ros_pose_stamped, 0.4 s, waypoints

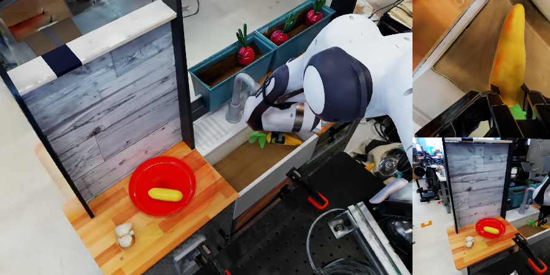R 561 -298 56, 9 0 -100, -71 70 -7, 26. Camera 154 282 1038, 45 -34 -83, -61 -80 0
pose: {position: {x: 0.5607, y: -0.2982, z: 0.0558}, orientation: {x: -0.389, y: 0.920, z: -0.019, w: 0.040}}
gripper: {position: 0.0262}

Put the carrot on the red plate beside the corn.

pose: {position: {x: 0.5500, y: -0.2934, z: 0.0809}, orientation: {x: -0.391, y: 0.920, z: -0.010, w: 0.033}}
gripper: {position: 0.0000}
